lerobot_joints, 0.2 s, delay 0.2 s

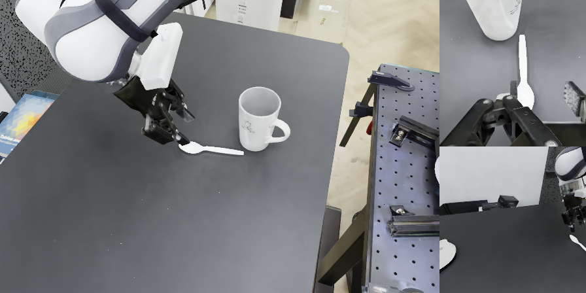R joints 1 49 7 -82 -8 96 0, 554 47 92, -56 -12 -82, -19 98 -1, 56. Camera 370 436 620, 16 -56 -81, -96 -28 0
{"j1.pos": 0.6, "j2.pos": 48.8, "j3.pos": 7.5, "j4.pos": -82.3, "j5.pos": -8.1, "j6.pos": 96.4, "j7.pos": -0.3, "grip.pos": 64}

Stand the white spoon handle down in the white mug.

{"j1.pos": 0.8, "j2.pos": 56.6, "j3.pos": 6.9, "j4.pos": -70.3, "j5.pos": -8.5, "j6.pos": 89.7, "j7.pos": -2.0, "grip.pos": 63}
